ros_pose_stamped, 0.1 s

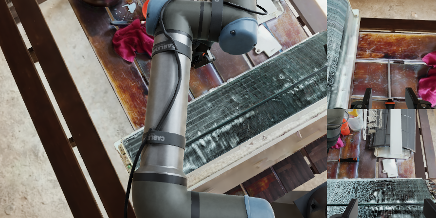R 374 -373 412, 46 -1 -89, -1 -100 1, 88. L 573 -122 158, -2 50 -86, 100 3 0, 48. Camera 293 88 1109, 18 -10 -98, -49 -87 0
right_pose: {position: {x: 0.3739, y: -0.3732, z: 0.4122}, orientation: {x: 0.972, y: -0.004, z: 0.237, w: 0.006}}
right_gripper: {position: 0.0876}
left_pose: {position: {x: 0.5728, y: -0.1221, z: 0.1577}, orientation: {x: -0.674, y: -0.692, z: -0.180, w: 0.188}}
left_gripper: {position: 0.0482}

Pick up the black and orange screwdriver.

left_pose: {position: {x: 0.5802, y: -0.1559, z: 0.1216}, orientation: {x: -0.674, y: -0.689, z: -0.186, w: 0.188}}
left_gripper: {position: 0.0491}
